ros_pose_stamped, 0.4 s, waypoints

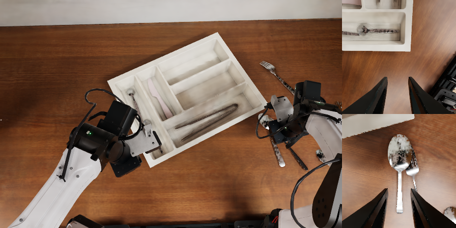R 285 -308 53, 12 3 -99, 23 -97 0, 37. L 203 134 137, 9 -18 -98, -90 -44 0, 35. Camera 27 35 894, 37 -2 -93, -3 -100 0
right_pose: {position: {x: 0.2854, y: -0.3076, z: 0.0533}, orientation: {x: -0.991, y: -0.117, z: -0.064, w: 0.006}}
right_gripper: {position: 0.0370}
left_pose: {position: {x: 0.2031, y: 0.1343, z: 0.1372}, orientation: {x: 0.845, y: -0.526, z: 0.084, w: 0.052}}
left_gripper: {position: 0.0347}

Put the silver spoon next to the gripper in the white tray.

right_pose: {position: {x: 0.2782, y: -0.3028, z: 0.0249}, orientation: {x: -0.992, y: -0.117, z: -0.048, w: 0.009}}
right_gripper: {position: 0.0363}
left_pose: {position: {x: 0.2031, y: 0.1343, z: 0.1375}, orientation: {x: 0.845, y: -0.527, z: 0.081, w: 0.053}}
left_gripper: {position: 0.0360}
